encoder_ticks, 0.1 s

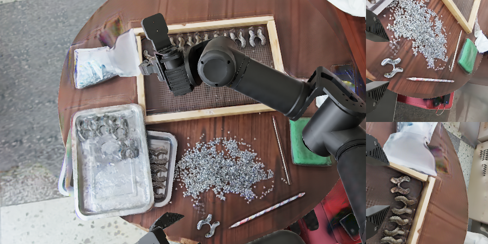R joints -58 -22 56 -76 -100 44 -60, 627 -68 92, 56 4 -83, 8 -100 0, 70. L joints 22 61 -20 -158 18 51 -27, 175 30 82, 13 -70 -71, -98 -18 0, 69. Camera 165 46 1031, 27 -11 -96, -37 -93 0
1384,1801,2687,1181,913,2550,1363,70,2295,2742,1818,246,2258,2629,1743,69

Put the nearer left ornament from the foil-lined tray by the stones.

1384,1801,2687,1181,913,2550,1363,70,2293,2741,1819,240,2258,2626,1741,70
